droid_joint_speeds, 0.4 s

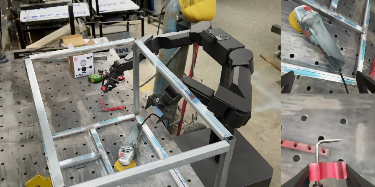R joints -66 34 74 -76 -73 -33 48, 636 -223 68, 61 7 -79, 10 -99 -1, 49. L joints 75 -53 -63 105 104 67 -47, 529 293 217, 60 -15 -78, 28 -88 39, 89. Camera 996 1425 1175, -28 -78 -56, -94 34 0

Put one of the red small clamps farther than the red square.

[-0.12, -0.38, -0.01, 0.65, -0.01, 0.08, -0.03, 0.94, 0.00, 0.00, 0.00, 0.00, 0.00, 0.00, 0.00, 0.10]
